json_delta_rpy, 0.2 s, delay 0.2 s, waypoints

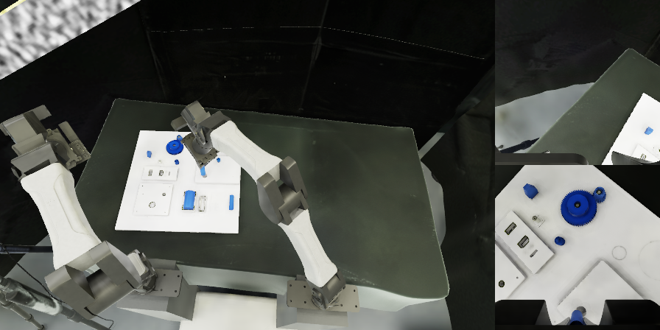R 353 137 78, 19 39 -90, 73 -67 -14, 13. L 241 456 234, 56 48 -68, 66 -75 1, 72. Camera -118 -25 899, 51 2 -86, 7 -100 3

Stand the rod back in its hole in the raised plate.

{"right": {"position": {"x": -0.8, "y": -2.4, "z": -8.8}, "rotation": {"roll": -0.6, "pitch": 1.0, "yaw": 0.2}, "grip": 0.00}, "left": {"position": {"x": 0.4, "y": 0.2, "z": 0.2}, "rotation": {"roll": -0.4, "pitch": 0.2, "yaw": 0.1}, "grip": 1.00}}
